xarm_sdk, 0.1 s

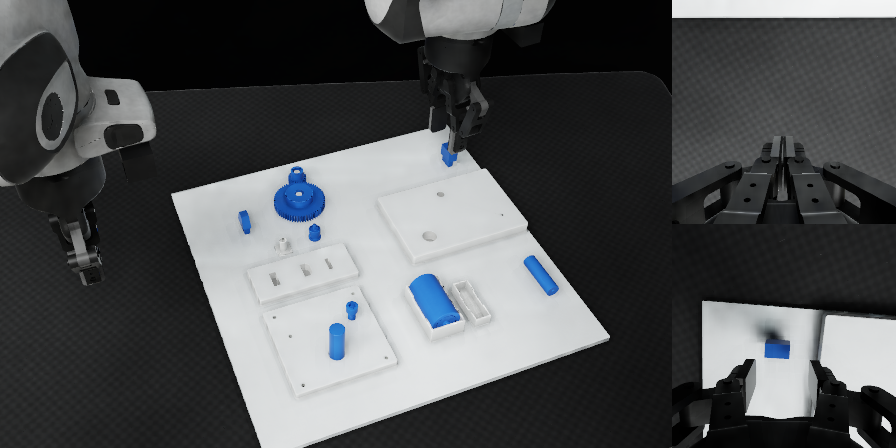R 648 -184 69, 0 -1 -100, -93 -37 0, 38. L 409 208 109, 0 0 -100, -95 -31 0, 1. Camera -119 -2 700, 70 -4 -72, -5 -100 0
right.set_servo_cartesian([648.4, -183.7, 69.1, 179.8, -0.4, -68.2])
right.set_gripper_position(384)
left.set_servo_cartesian([408.8, 207.6, 109.4, 180.0, 0.0, -71.7])
left.set_gripper_position(13)

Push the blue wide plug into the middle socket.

right.set_servo_cartesian([656.3, -191.3, 61.4, 180.0, 0.0, -70.2])
left.set_servo_cartesian([408.7, 207.6, 109.4, 180.0, -0.1, -71.8])
left.set_gripper_position(0)
